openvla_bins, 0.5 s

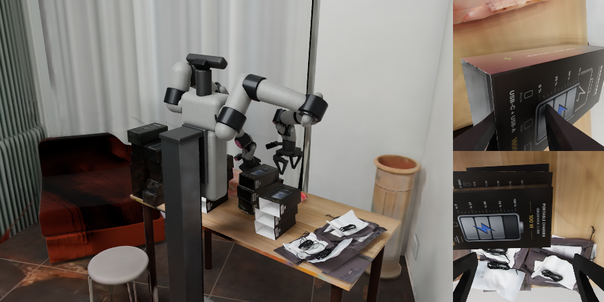R 264 78 1805, 0 95 32, 67 -24 70, 89. L 142 130 2175, 27 74 61, 75 -56 35, 37. Camera 969, 0 -94 -34

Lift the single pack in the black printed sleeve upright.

128 128 128 128 128 128 252 132 110 126 138 136 114 46
